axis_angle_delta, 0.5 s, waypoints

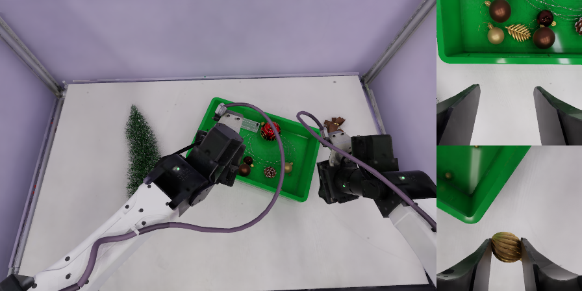R 305 -289 118, 37 9 -92, 22 -98 -1, 30. L 371 -5 169, 58 -24 -78, -38 -92 0, 58. Camera 153 3 758, 41 -2 -91, -4 -100 0

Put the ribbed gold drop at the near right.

right position: -3.4 -5.6 0.3; rotation: -0.05 -0.20 -0.98 12.4; gripper: 0.0
left position: 1.7 -6.5 -2.5; rotation: -0.20 -0.46 -0.87 2.6; gripper: 5.7
